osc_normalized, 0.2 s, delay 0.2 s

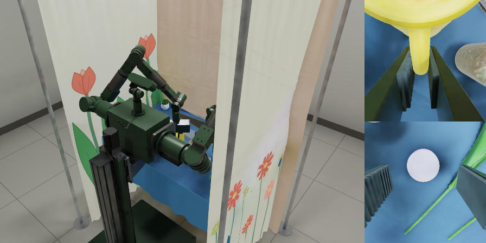R 349 -185 71, 1 0 -100, 82 -58 1, 63. L 290 6 115, 22 17 -96, 65 -76 1, 12. Camera -865 -1010 1289, 63 53 -56, 64 -76 0

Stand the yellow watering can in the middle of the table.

[0.000, 0.000, 0.000, 0.000, 0.000, 0.000, -0.45, -0.016, 0.011, -0.048, 0.000, 0.000, 0.000, 1.00]
